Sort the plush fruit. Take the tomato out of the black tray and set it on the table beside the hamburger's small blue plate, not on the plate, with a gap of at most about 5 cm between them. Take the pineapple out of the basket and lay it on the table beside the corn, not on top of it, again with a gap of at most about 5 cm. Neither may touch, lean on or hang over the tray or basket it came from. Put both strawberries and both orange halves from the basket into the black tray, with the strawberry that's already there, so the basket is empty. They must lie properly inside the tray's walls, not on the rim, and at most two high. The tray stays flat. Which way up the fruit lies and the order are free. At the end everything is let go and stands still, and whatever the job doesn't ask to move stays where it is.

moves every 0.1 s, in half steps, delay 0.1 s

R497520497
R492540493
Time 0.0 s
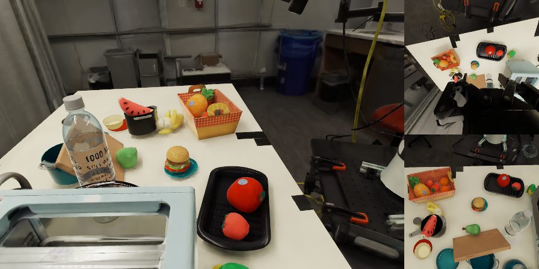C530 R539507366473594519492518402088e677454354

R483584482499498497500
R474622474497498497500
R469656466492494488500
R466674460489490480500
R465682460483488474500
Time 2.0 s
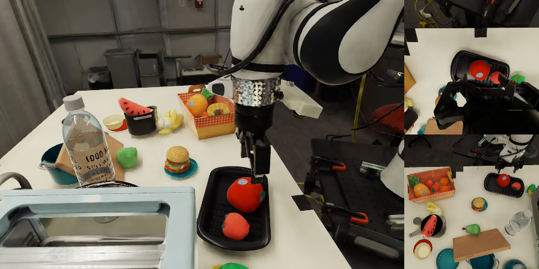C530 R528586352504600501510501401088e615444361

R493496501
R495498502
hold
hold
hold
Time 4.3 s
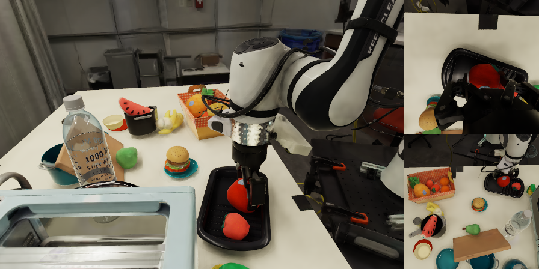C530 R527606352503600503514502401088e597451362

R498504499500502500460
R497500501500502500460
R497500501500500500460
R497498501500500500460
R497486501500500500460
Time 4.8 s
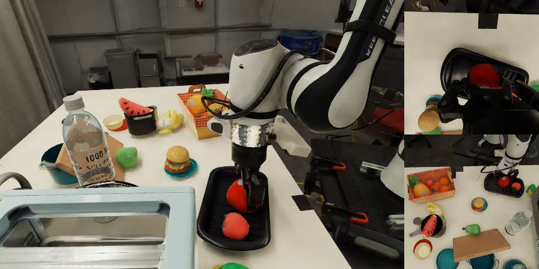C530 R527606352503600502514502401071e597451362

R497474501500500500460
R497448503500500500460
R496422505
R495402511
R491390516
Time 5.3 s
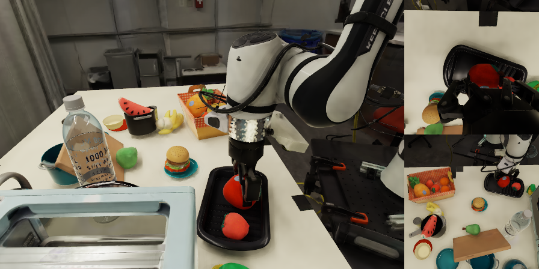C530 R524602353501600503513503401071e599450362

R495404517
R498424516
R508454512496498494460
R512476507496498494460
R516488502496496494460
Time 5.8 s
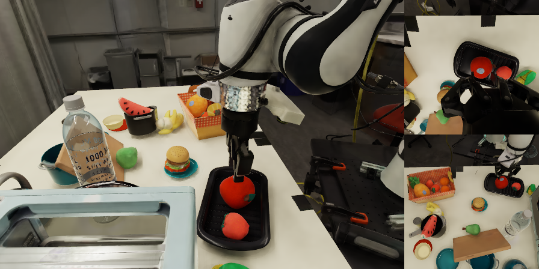C530 R520589355500600504512504401049e608446362

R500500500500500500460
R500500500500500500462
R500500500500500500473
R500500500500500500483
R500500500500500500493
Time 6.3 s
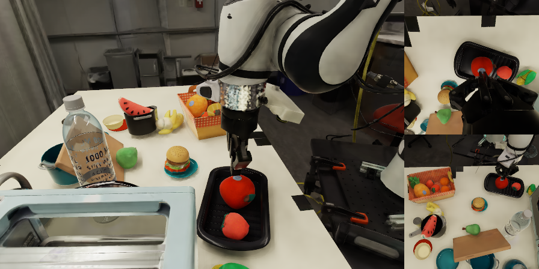C530 R520588355500600504512504401004e608446362

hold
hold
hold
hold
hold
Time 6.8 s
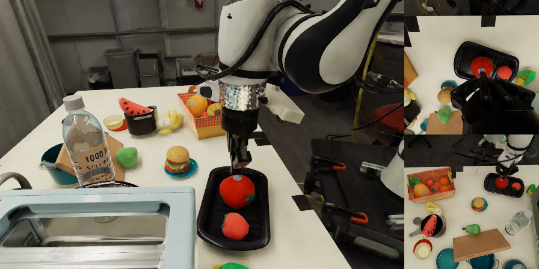C530 R520588355500600504512504401001e608446362

hold
hold
R501498498500510500500
R501496498500520500500
R503494499498540499500
R503492497498558499500
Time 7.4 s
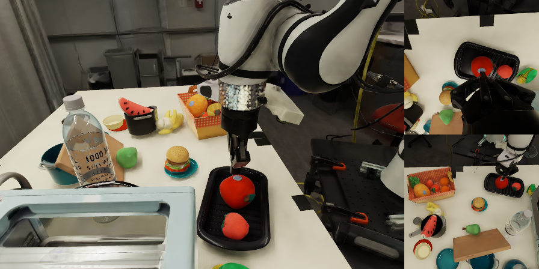C530 R520588355500600504506504400001e608446362

R506490496496568498500
R508490497494574498500
R510488496494568498500
R510488496495560496500
R512486496495546496500
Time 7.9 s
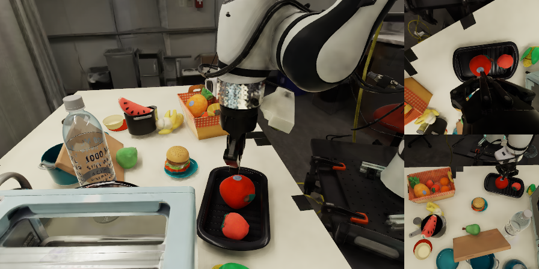C530 R519588355500600503466503406001e608446362

R514486497495534496500
R514486497495522496500
R513486499498514495500
R515486500498508495500
R515486500498506495500
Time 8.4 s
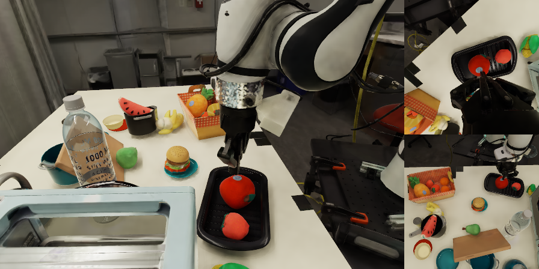C530 R519588355500600502452502413001e608446362

R515488500498504495500
R512488498
R508490497
R506494496
R504498495
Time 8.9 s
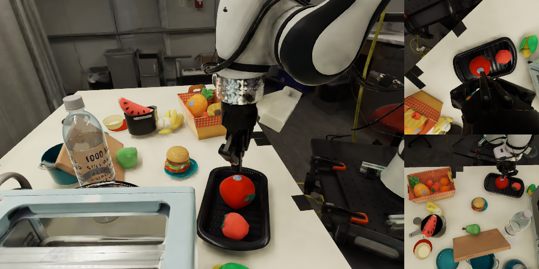C530 R520586355502600502449502414001e610445362

R503502497
R503504499
R502504501
R502504501
R502504501
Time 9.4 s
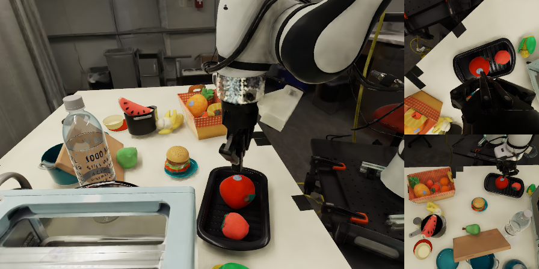C530 R521586355502600501449502414001e610445362

hold
hold
hold
hold
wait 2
R497500501499500502540
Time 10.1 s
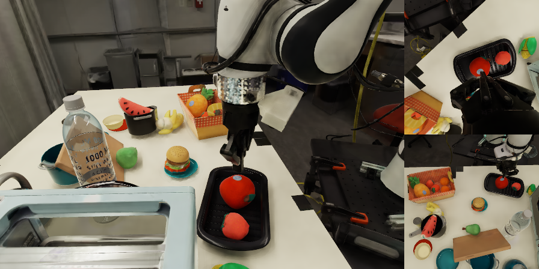C530 R521586355503600501450502414001e610445362

R497500501499500502540
R497500501499500502540
R497500501499500502540
R497500501499500502540
R497500501499500502540
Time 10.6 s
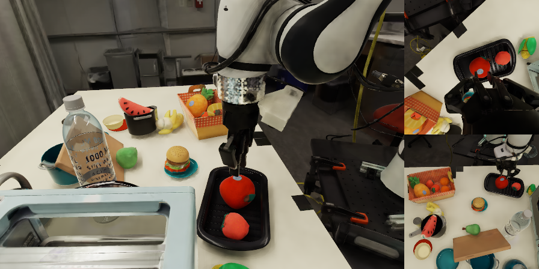C530 R521586355502600501450502414038e610445362

R497500501500500500540
R500500500500500500536
R500500500500500500526
R500500500500500500516
R500500500500500500507
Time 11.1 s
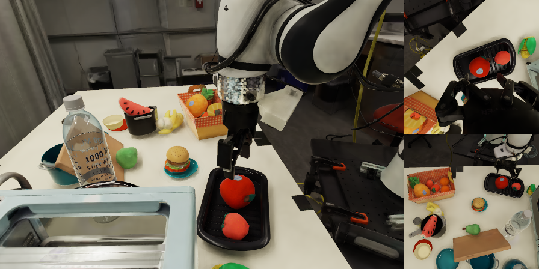C530 R521586355502600501450502414085e610445362

hold
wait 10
R500520500
R502538501
R502560501
R502576501499498497500
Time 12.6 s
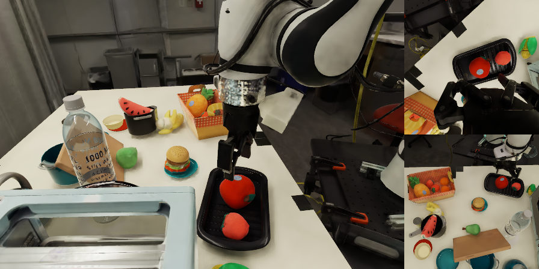C530 R521588355502600501450501414088e609446362

R499580502
R497578503
R496570505
R493562506
R493552506
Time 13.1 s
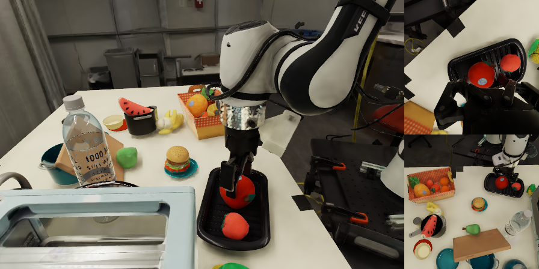C530 R523599354502600499450500414088e601449363

R491544505
R491534505
R490528504
R488520504
R488514504
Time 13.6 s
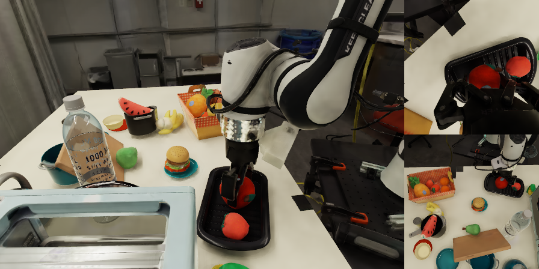C530 R523606354503600498451500413088e595452363

R488508504504502500460
R488506504504502500460
R488504504504502500460
R490504503504502500460
R490492503504502500460
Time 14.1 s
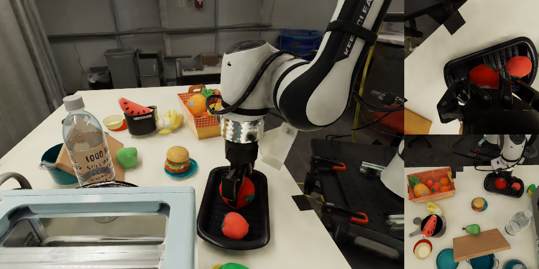C530 R523607354502600499451500413072e594452364

R490480503503502499460
R488452504503502499460
R486426507
R483406515
R481394520
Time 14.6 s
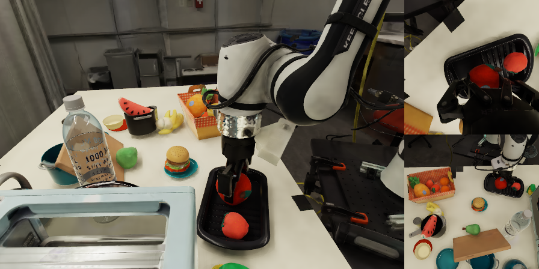C530 R521604355501600499451500413072e596451363

R485408522
R489428521
R499456513
R504478506
R508488501498498495490
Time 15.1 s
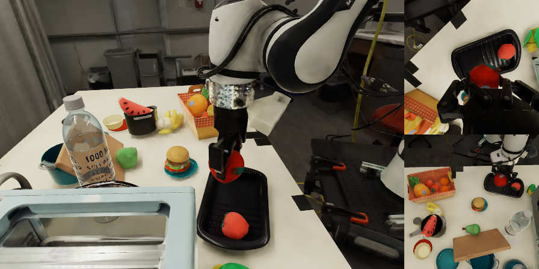C530 R516590358500600501450501414072e604447363

R509492499498498495490
R507492499
R507492499
R504492500
R502492501
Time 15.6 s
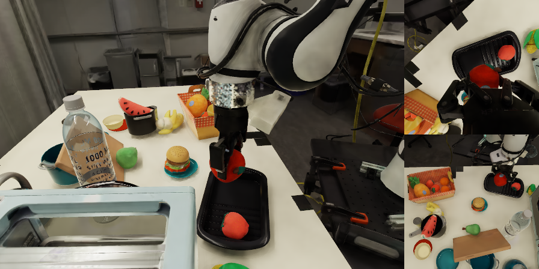C530 R517589359502600500450501413072e605447363

R502492501
R502496501
hold
hold
hold
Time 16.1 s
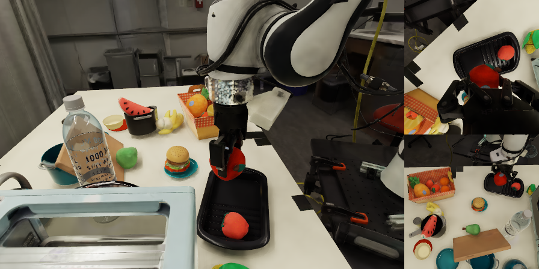C530 R517588359503600500450501413072e606447364

hold
R498498521
R493492543500498500490
R489482591500488500490
R483474631500478500490
R477484663500464500490
R474498675500456500490
R468530658500454500490
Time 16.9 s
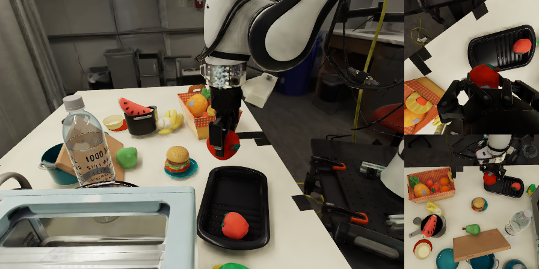C530 R515585378502600500461501408072e606447367

R461562638501456498490
R458590602501466498490
R454606576503472499490
R459606548502482501490
R465602529504488502490
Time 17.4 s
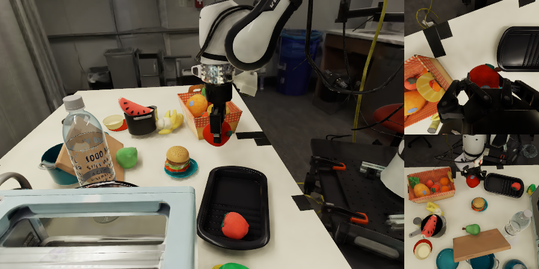C530 R513593400503600500483500402072e598451375

R472580517504494502490
R477562514505496504490
R479540513505496504490
R482526512505496504490
R484518513505496504490
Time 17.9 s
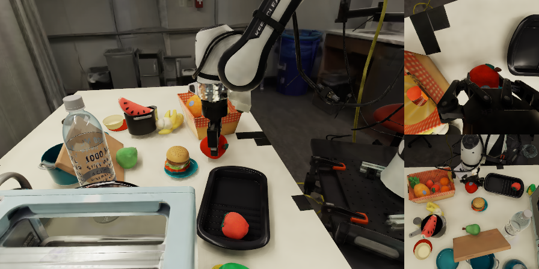C530 R511604402504600499485499401072e589457378

R484514513505498504490
R485516511505498504490
R487516512506498502490
R489516511
R493512508
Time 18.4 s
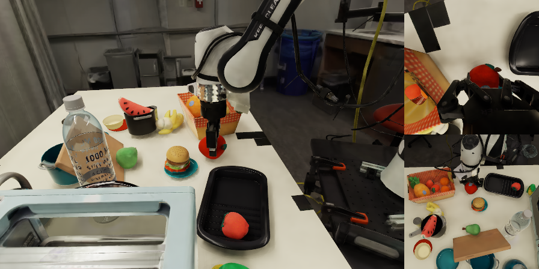C530 R510605402503600500486500401072e588458378

R494508504
R497502501
hold
R500496496
R502496496
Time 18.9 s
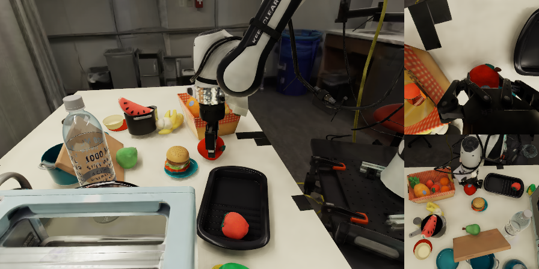C530 R509606404503600501487501401072e587459379

R502496496
R503496499
R504496502
R504496502
R504496502
R503496499
R503496499
R503496499500500500517
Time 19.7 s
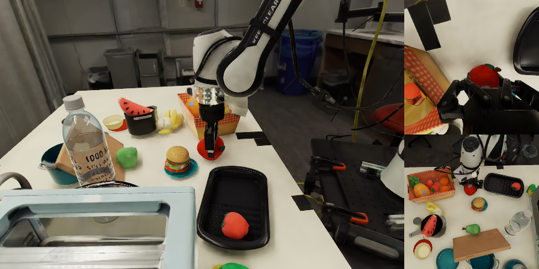C530 R508606403503600501486502401072e586459379

R503494499500500500517
R503494499500500500517
R505494498500500500509
R505476498
R506458496
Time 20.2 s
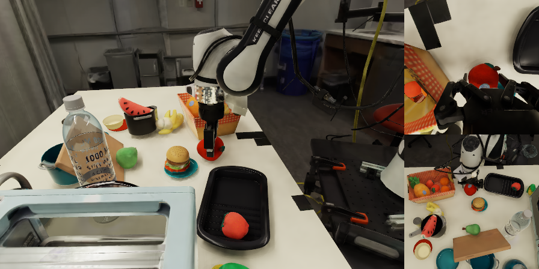C530 R508605404502600502486502401088e587458378

R508420497
R510388496499498497500
R506358511493488497486
R501342529486480498486
R491352570475466498489
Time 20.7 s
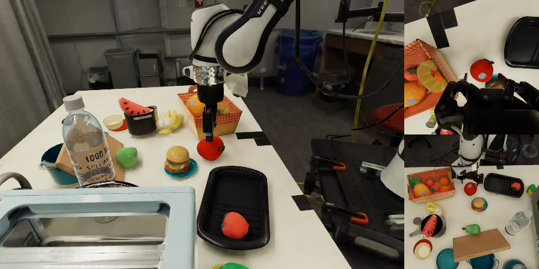C530 R507590405502600502488502401080e595453376

R481368605467454497500
R469420639462446498500
R457468659458440498500
R448526660458442498500
R437570654460446499500
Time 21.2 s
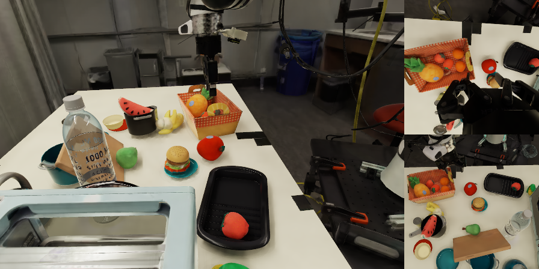C530 R508566424506599490512489401074e601451380

R437596623466458499500
R438602598470466501500
R446586558476476501500
R455568531481484503500
R461540510485490505500
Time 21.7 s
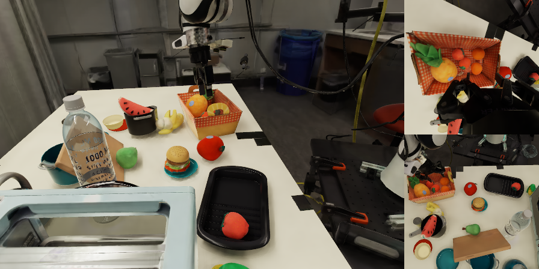C530 R503579449514596477534474410074e585469398

R470522499487492505500
R476510495489494506500
R480506492489496506500
R482508491489496506500
R485512489489496506500
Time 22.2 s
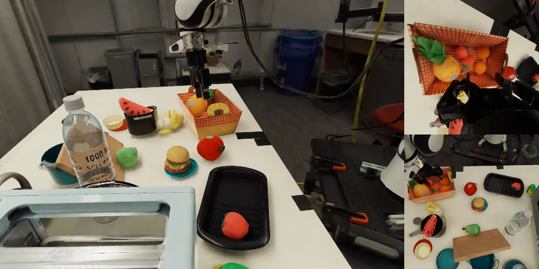C530 R501581451514596476536473411074e582473401

R488514493490496504500
R493512497492498503500
R496508500
R496502500
hold
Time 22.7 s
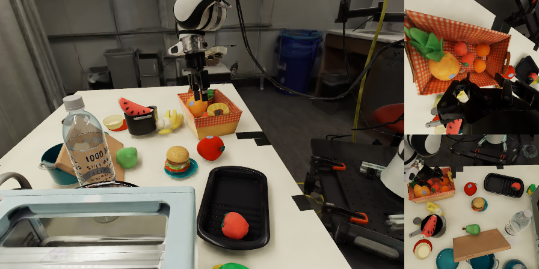C530 R499583450513595472538469413074e581475403

R499494497
R501496498
R503498499
R504498500
R504498500
R504498500
R504498500
R504498500
R505518493499494497500
R506538490497486497500
R509564484497482497500
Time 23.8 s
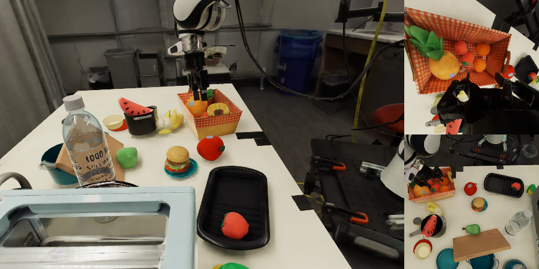C530 R499583450513595471539468414074e581476403

R510584480497482497500
R510590480501486498500
R509588484504490500500
R507578488506492502500
R507566488506494502500
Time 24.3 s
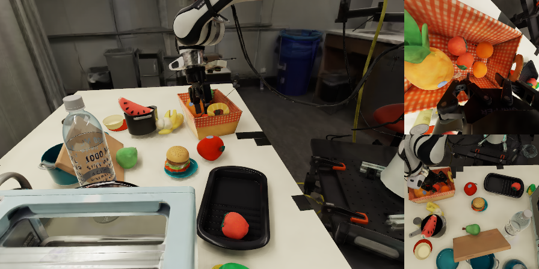C530 R501595445517593468544464418074e579480404

R507554492506494502500
R505548493507494503500
R503540497507496503500
R501534498507496503500
R499524502506496502500
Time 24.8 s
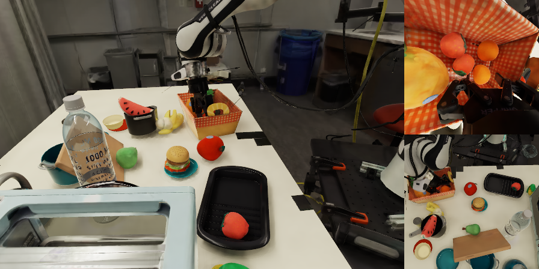C530 R503603443517593468544464418074e578481405

R497518503506496502500
R497516503506496502490
R497514501506496502490
R497514501506496502460
R497512501506496502460
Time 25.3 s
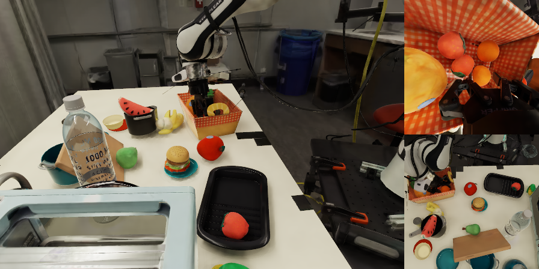C530 R503604442517593468544464418063e578481405

R497510503507496503460
R496510505507496503460
R494492509507496503460
R490476513506496502460
R485436522506496502460
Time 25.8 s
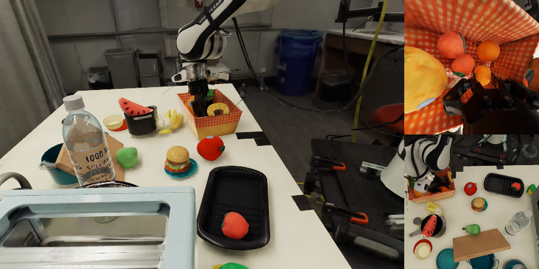C530 R503604442516593468544464418043e578481404

R481400531506496500490
R480368528
R484350524
R490374513
R497404507
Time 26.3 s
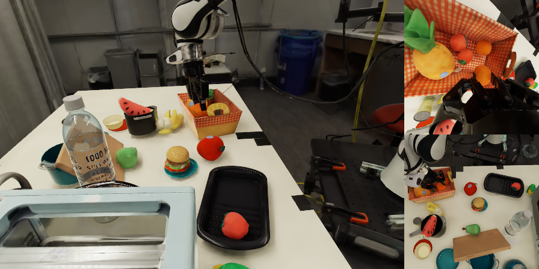C530 R499586445515594470547467418043e580477403

R503448503
R506480502502502494490
R506496502502502494490
R506500502502502494490
R505500504502502494490
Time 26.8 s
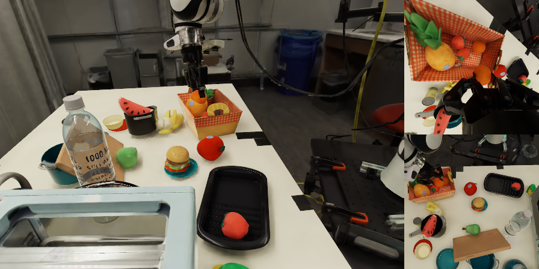C530 R498577446515594470548467419043e582474401

R505500504502502494490
R503500503
hold
hold
R496500500
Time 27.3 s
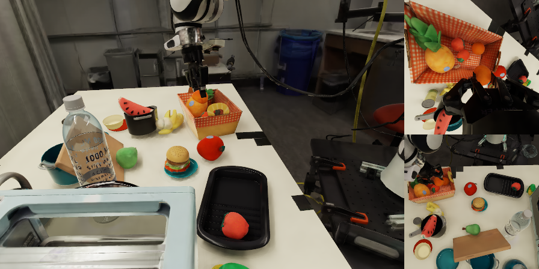C530 R499577446517594471546467418043e581474401

R497502501
R497502501
hold
hold
hold
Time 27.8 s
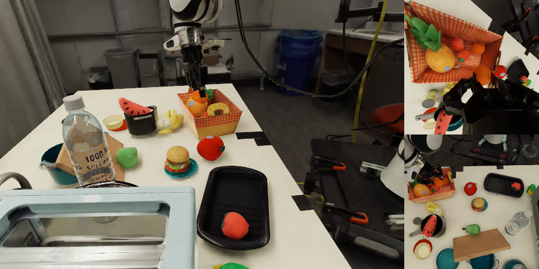C530 R498577446517594471546467418042e581474402

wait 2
R503482493
R505464483
R516436450502502501490
R525412417
R543416373506502502490
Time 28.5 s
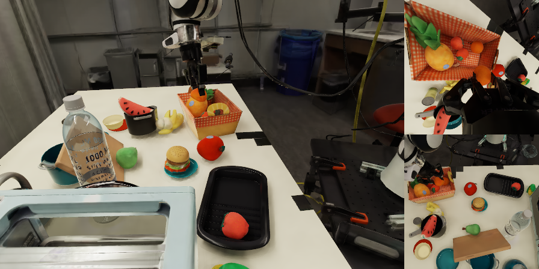C530 R498573444517594471546466418042e582472400

R560432337507502503490
R573470316509504504490
R578504309510506506490
R583536313511506509490
R585554319511508511490
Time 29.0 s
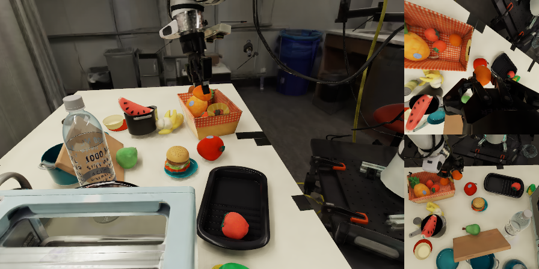C530 R502565416517595475546470417042e592458387

R584562325511508511490
R582564330511510511490
R578564335511510511490
R574564340510510513490
R571562347510510513490
